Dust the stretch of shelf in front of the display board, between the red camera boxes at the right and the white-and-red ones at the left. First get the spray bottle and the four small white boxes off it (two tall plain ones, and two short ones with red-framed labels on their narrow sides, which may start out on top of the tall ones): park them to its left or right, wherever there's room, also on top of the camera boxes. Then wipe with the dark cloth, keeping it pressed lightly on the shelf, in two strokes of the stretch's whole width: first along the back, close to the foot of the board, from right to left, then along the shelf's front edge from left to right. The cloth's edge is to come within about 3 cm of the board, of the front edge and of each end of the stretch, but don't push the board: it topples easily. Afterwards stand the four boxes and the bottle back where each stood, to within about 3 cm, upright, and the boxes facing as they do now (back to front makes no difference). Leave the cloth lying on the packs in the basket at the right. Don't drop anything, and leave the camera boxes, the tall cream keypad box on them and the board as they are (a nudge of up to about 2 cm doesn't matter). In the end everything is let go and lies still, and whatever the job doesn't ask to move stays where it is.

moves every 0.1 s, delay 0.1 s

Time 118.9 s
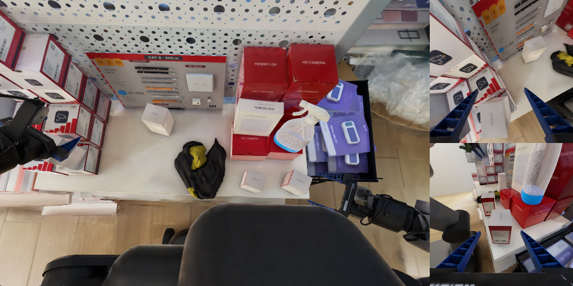C574 R580687265416537539542500591092e626597222 L393646300518579559585517451100e386612200

L456504459491488489500e500468476
L471499474495491493500e500478486
L488499489498496498500e500491494
L497500497
hold
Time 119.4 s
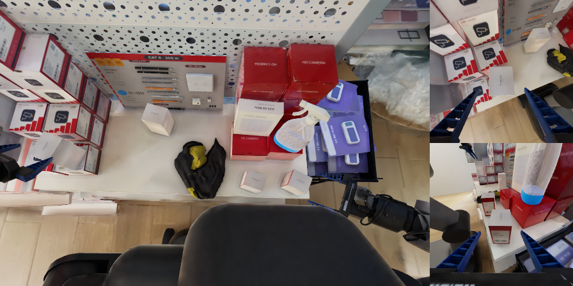C574 R580687265416537539542500591092e626597222 L378647286522582553593500463100e385601191

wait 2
L500505501
L501510503
L503513505
L503512506e498493501
L503512506e498492502
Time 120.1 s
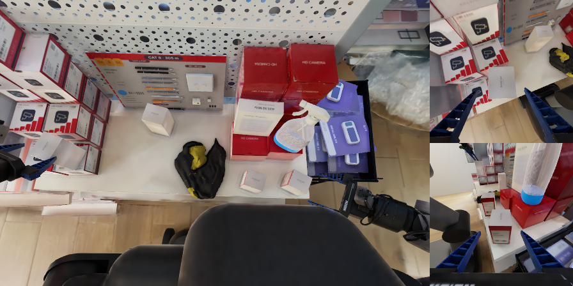C574 R580687265416537539542500591092e626597222 L378651288521582553593500463100e385601192

L502513503
L503512504
L503511507
L503511507
L502510507
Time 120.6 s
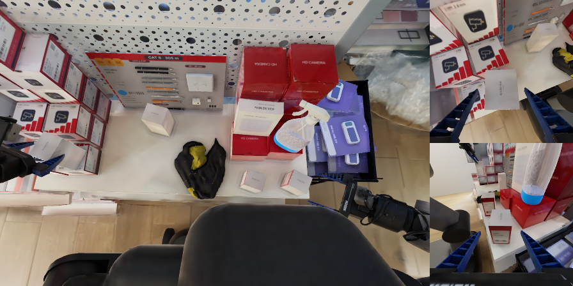C574 R580687265416537539542500591092e626597222 L380657290521582553593500463100e384600193

L502506504
L502506504
L502507505
L502507505
L501503503
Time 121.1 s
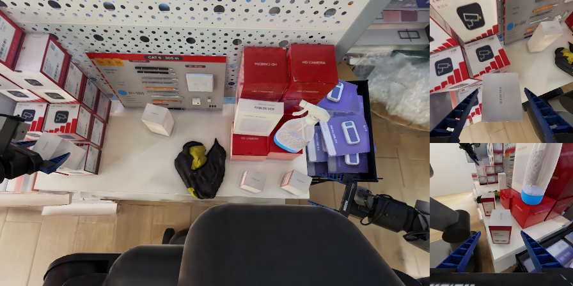C574 R580687265416537539542500591092e626597222 L381661293521582553593500463100e384601195

hold
L500500501500501500460
L500500501500501500460
L501500501500500499460
L501500500500500500474
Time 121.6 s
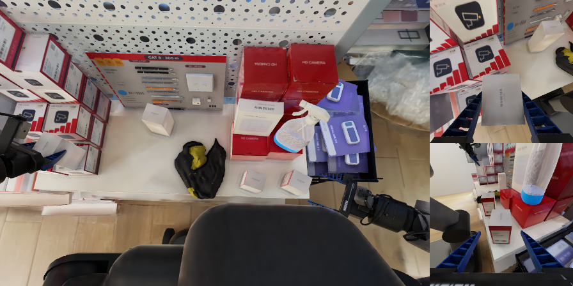C574 R580687265416537539542500591092e626597222 L381661293521582553593500462065e384601195

L500500500500500500480
L500500500500500500481
L500500500500500500482
L500500500500500500482
L500495500
L500490500
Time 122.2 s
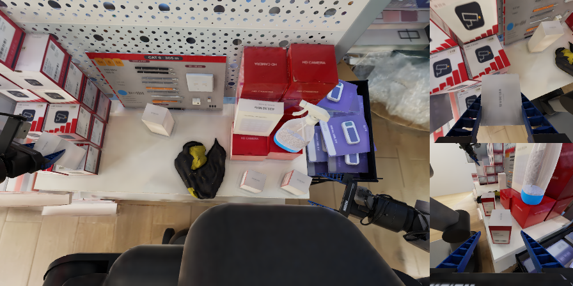C574 R580687265416537539542500591092e626597222 L381661293522582553593500462059e384601195

L500487500
L500487500
L500487500
L500487501
L500492501
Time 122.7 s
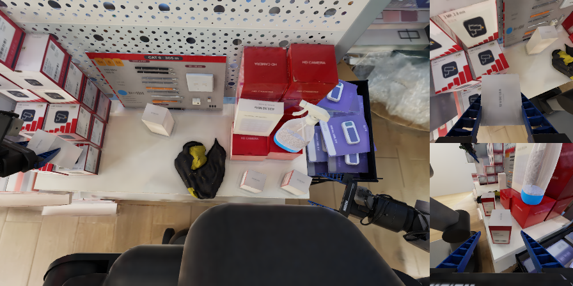C574 R580687265416537539542500591092e626597222 L381655293522582553593500462059e384599195

L500497500
hold
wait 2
L523502498502508495490e503514499
L568504493505523487490e508538501
L579501493507527485490e510543504
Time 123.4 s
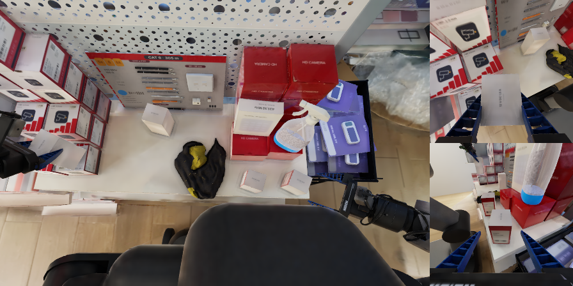C574 R580687265416537539542500591092e626597222 L388655292531580551588496453059e384601195

L543497499505514492490e506523504
L509498502502502498490
hold
hold
hold
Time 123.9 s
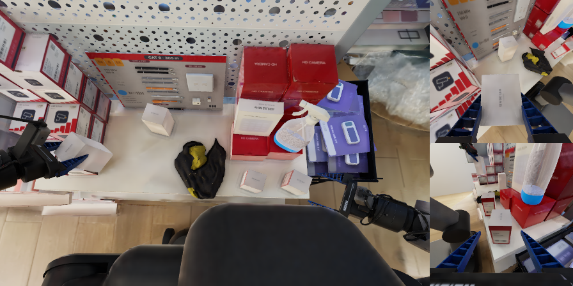C574 R580687265416537539542500591092e626597222 L404655290548574548578490438059e386611196

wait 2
L502501502500502500490e499500503
L510505504501506500490e497500508
L520510506501512501490e495499514
L527515507500517501490e493497522
L531518506500521501490e492495527
L532521504501523502490e493493529
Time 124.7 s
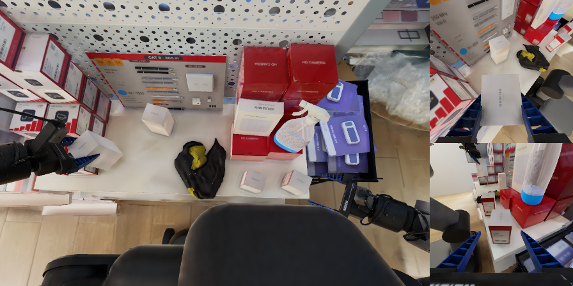C574 R580687265416537539542500591092e626597222 L414661293557574537561493421059e384610204

L529523501501524503490e494491530
L524523497500523504490e494489530
L517522495500522505490e495487529
L510521493500521505490e497485527
L503519492500519505490e497484523
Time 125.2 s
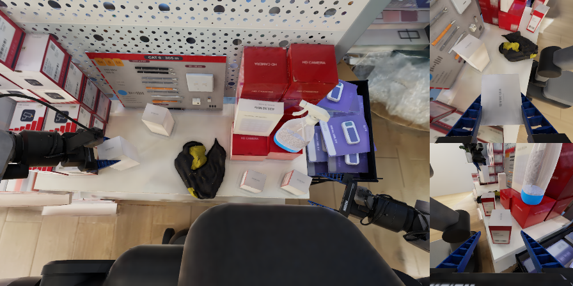C574 R580687265416537539542500591092e626597222 L425672291562578513523498403058e382605218

L497516491500515505490e498485518
L494513492500512505490e499487513
L493509494500509504490e499489510
L495505497500505502490e500493505
L497502498e500497501
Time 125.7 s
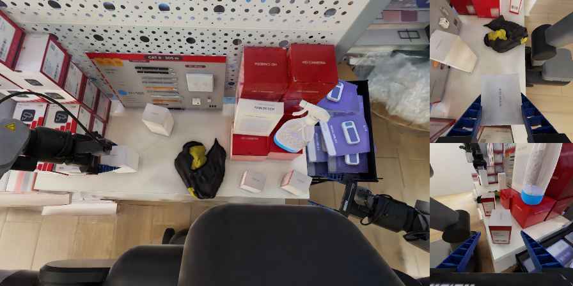C574 R580687265416537539542500591092e626597222 L422678288557582502503500400058e381599225

hold
hold
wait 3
L500505499
L500510499
L500512500
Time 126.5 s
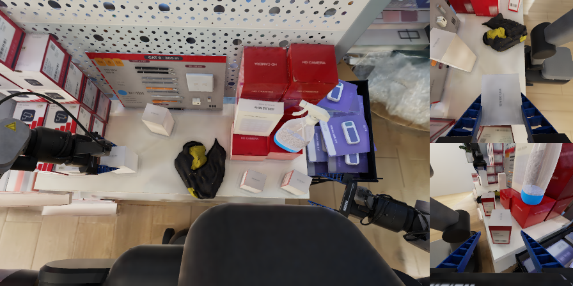C574 R580687265416537539542500591092e626597222 L422679288557582502503500400058e382599226

L501511501
L501510501
L501509500
L501505501e500498502
Le500496502
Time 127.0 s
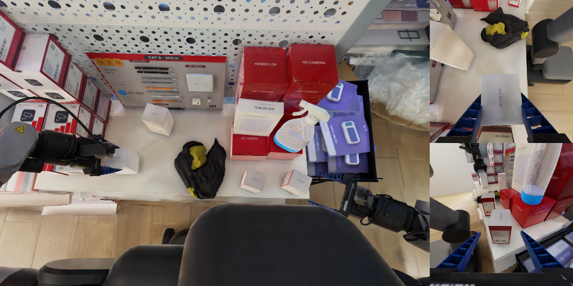C574 R580687265416537539542500591092e626597222 L422684288557582502503500400058e382602226

L500500501500500500540
L500500500500500500540
L500500500500500500530
L500500500500500500511
hold
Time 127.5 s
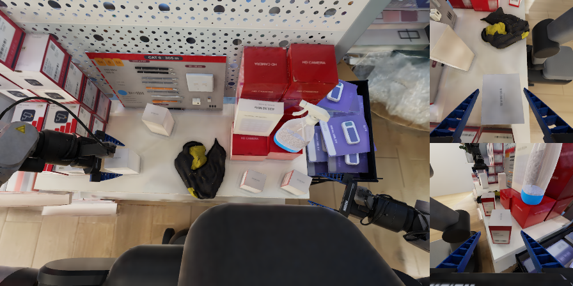C574 R580687265416537539542500591092e626597222 L422684288557582502503500400097e382602227

hold
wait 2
L497496500
L494491499
L491489499
L491489499
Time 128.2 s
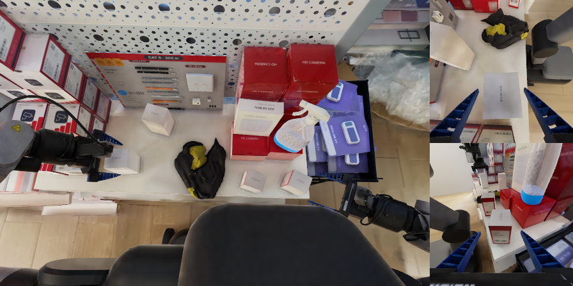C574 R580687265416537539542500591092e626597222 L421682288558582502503500400098e382600227

L491489500
L492489500
L492489499
L492489499e499485500
L491490499e499484501
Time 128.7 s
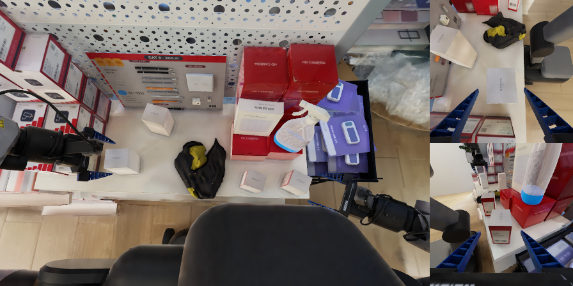C574 R580687265416537539542500591092e626597222 L417676288558582502503500400098e381596226

L491490499
L495494500
L498498500
hold
hold
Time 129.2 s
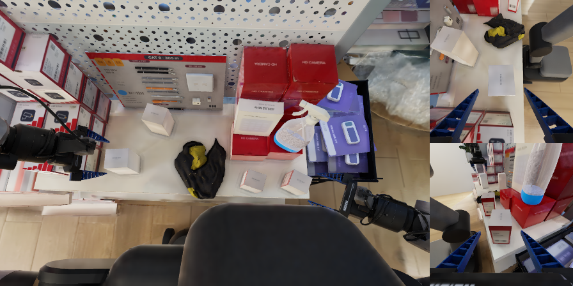C574 R580687265416537539542500591092e626597222 L414673288557582502503500400098e381592226

L500499499500499499500e500499498
L499497498500496496500e499499495
L497495497499492493500e499499492
L495492497499487490500e499499488
L491488498499484488500e499498484
L484484500500481487500e499497483
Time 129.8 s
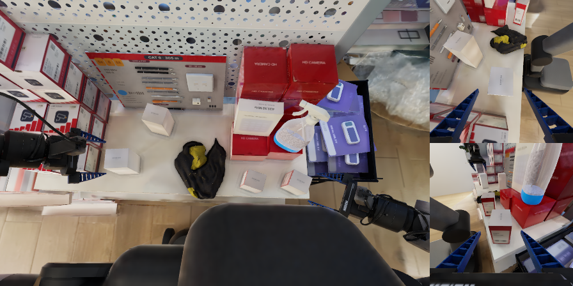C574 R580687265416537539542500591092e626597222 L414670287566574510517498401098e380591222

L478480503502479486500e499495481
L470478504503477487500e500494480
L463476505504476489500e500492480
L457473506506477491500e501490481
L453472506506477493500e502489483
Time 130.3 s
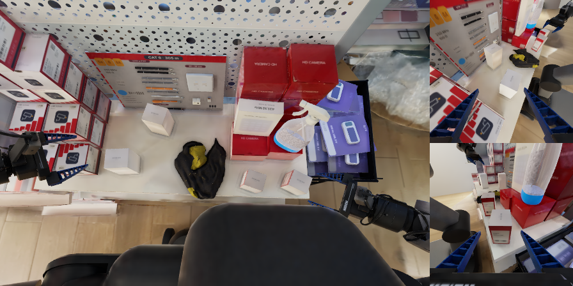C574 R580687265416537539542500591092e626597222 L398656291571554545556495417098e380587212

L452472504506479495500e502489485
L455474502507482497500e502489488
L461477501506485498500e502491490
L470482500504489500500e502492493
L482489500503493500500e501495495
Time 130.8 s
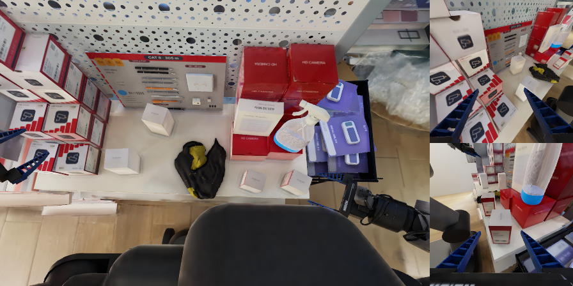C574 R580687265416537539542500591092e626597222 L378643293558543569577499436098e381583207

L492496499501497500500e500498498
L497500499
hold
hold
hold
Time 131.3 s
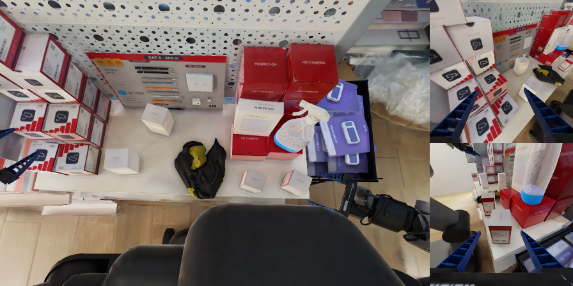C574 R580687265416537539542500591092e626598222 L375642293555542572579500439098e381582206

hold
R491504504500501500500
R481508507500503500500
R474508510
R475509509500502500500
R484505507
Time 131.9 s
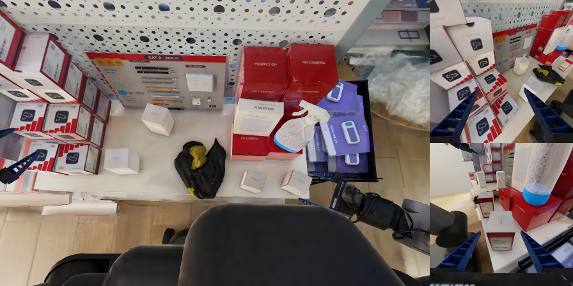C574 R573690268417538541544500590092e625599222 L375642293555542572579500439098e381582206

R489503505
R490504506
R492502505
R497500503
R499500501500500500460
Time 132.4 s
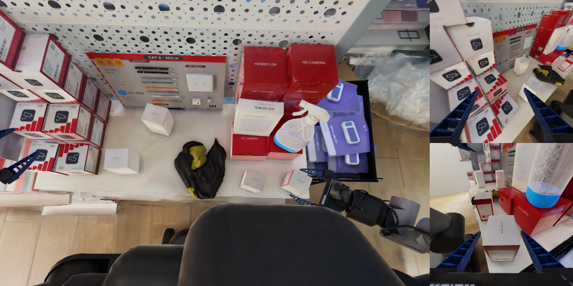C574 R568692270417538542545500589092e625601224 L375642293555542572579500439098e381582206

R500500501500500500460
R500500501500500500460
R500500501500500500474
R500500501500500500480
R500500500500500500482
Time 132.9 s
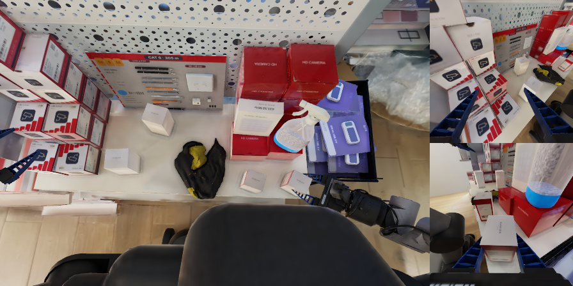C574 R568692270417538542545500589052e625601224 L375642293555542572579500439098e381582206

R500500500500500500483
R500500500500500500483
R500493500
R500486500
R500481500
R499480500
R499487500
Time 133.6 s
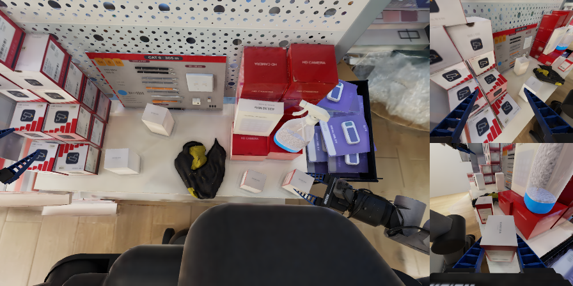C574 R568687270417538542545500589052e626596223 L375642293555542572579500439098e381582206

R500495500
hold
hold
R499498500500501501490e500500499
R497495501501502501490e501499496
R494491501503505502490e502498492
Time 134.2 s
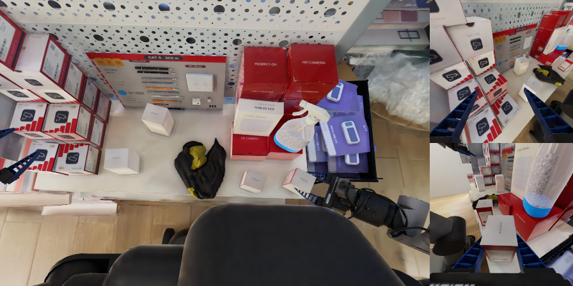C574 R568684271418537543546499589052e626594221 L375642293555542572579500439098e381582206

R493487502504507503490e502497489
R492485501504508503490e502495486
R492482502504510502490e502492484
R491480501504511501490e502489484
R491479500503510501490e502487485
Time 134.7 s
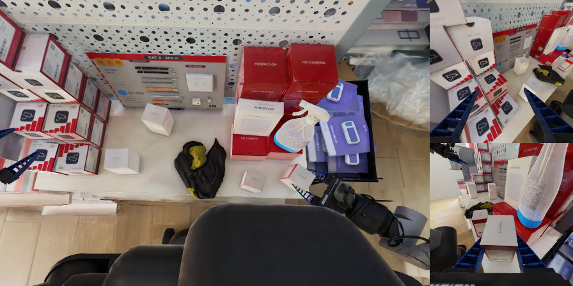C574 R564676273424530557558493581052e627591216 L375642293555542572579500439098e381582206

R491479498502509500490e501486486
R490480497501509499490e500484488
R487481494499507499490e500484492
R485483493498505499490e499484494
R483485492498504498490e499485497
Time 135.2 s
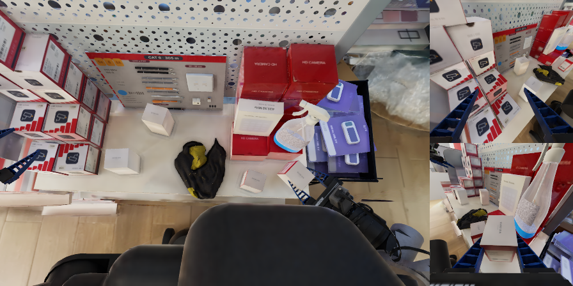C574 R559665273434529569569488571052e627584210 L375642293555542572579500439098e381582206

R482487490497502499490e499487499
R482488489496501500490e499489500
R484491491497500499490e499491501
R487494492497500500490e499494501
R492496494e499496500
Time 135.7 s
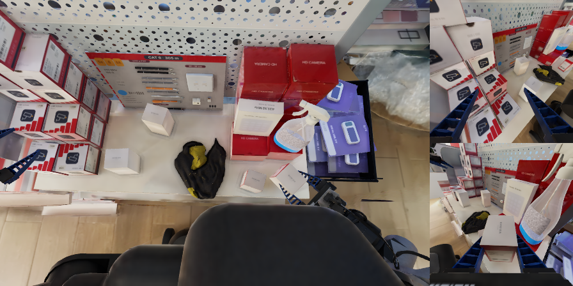C574 R551659270437534570571489570052e626578210 L375642293555542572579500439098e381582206

R497499497e500498500
hold
hold
hold
hold
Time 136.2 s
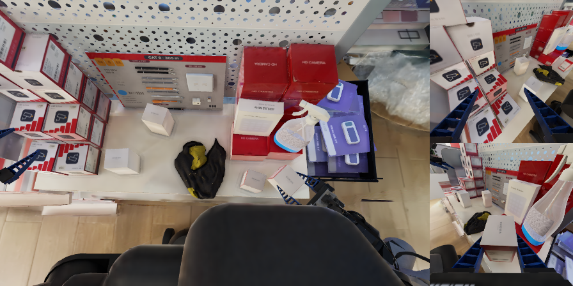C574 R549658269437534569571490570053e626578210 L375642293555542572579500439098e381582206

R498500500e500500501
R492499501499498502490e500503499
R483495504499496505490e501508497
R476493507499494506490e502514495
R470492509499493507490e502519495
R465490511499492507490e502525497
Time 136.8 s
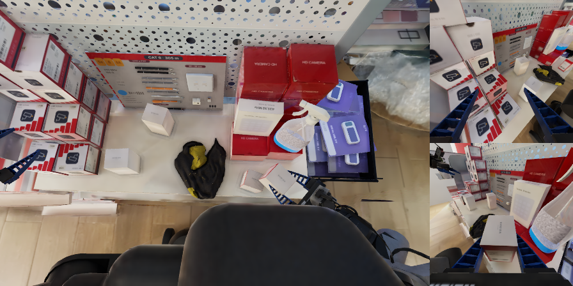C574 R542658270430532564567498574053e627582209 L375642293555542572579500439098e381582206

R461488513499490507490e501529500
R459485515499490506490e499532503
R459484518500491504490e497535508
R459482519500491503490e495537514
R460480521500492501490e493537519
